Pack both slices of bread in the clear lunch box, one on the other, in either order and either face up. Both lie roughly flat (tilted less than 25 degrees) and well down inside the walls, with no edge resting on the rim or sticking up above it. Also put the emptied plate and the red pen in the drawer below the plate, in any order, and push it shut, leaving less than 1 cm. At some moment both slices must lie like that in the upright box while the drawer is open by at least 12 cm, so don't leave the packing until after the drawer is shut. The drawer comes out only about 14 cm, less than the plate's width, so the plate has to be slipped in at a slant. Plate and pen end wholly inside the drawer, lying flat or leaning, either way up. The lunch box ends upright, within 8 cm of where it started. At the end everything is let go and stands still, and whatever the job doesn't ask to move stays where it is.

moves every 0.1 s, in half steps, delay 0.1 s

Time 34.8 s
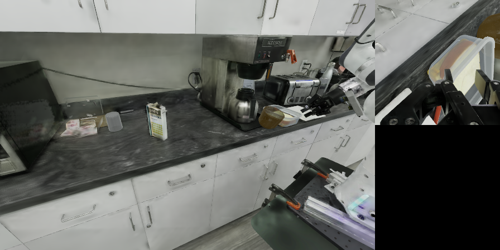C529 R654589431433571523428431503036e649458348

R516530402485560499500
R522534413487560500500
R524536420488558502500
R532544432489558504500
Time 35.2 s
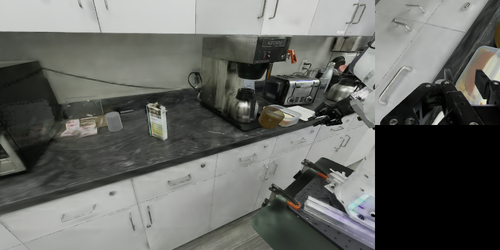C529 R658596420443574536431433528036e647456340

R538552443491558503500
R544562460493556504500
R549574471495552504500
R541566478495538504500
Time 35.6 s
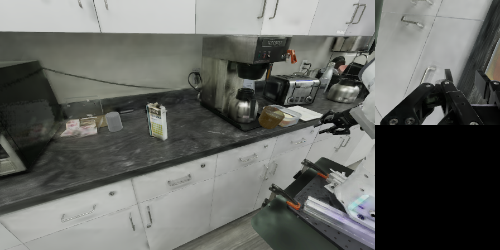C529 R664603415455574549444433549036e648456340

R546574487495532504500
R553578501497532503500
R556578509497532505500
R552584518497532505500
